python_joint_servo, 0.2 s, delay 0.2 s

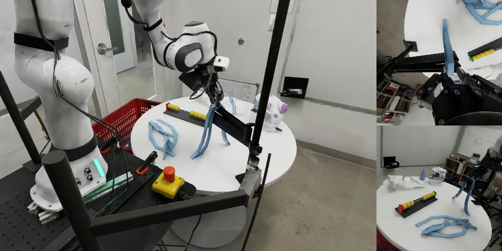R joints -6 12 -15 -143 -1 173 13, 516 -210 263, 29 -16 -94, 53 85 2, 38. Camera -259 -560 687, 71 45 -54, 53 -85 0
arm.servo_j([-0.108, 0.213, -0.268, -2.488, -0.014, 3.027, 0.229])
arm.gripper.move(0.038)

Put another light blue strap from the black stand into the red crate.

arm.servo_j([-0.115, 0.207, -0.265, -2.508, -0.024, 3.056, 0.174])
arm.gripper.move(0.037)
